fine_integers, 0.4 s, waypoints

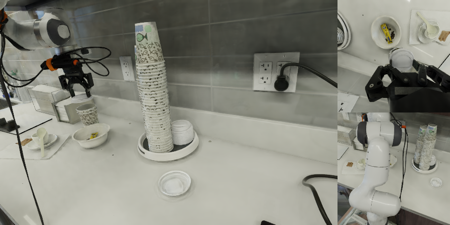R 589 363 181, 2 2 -100, -54 84 0, 73. Camera 215 -515 423, 67 64 -39, 65 -75 -11
58854,36287,18065,-8700,29974,161,7292

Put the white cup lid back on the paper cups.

59406,36084,17066,-8506,30282,40,3268
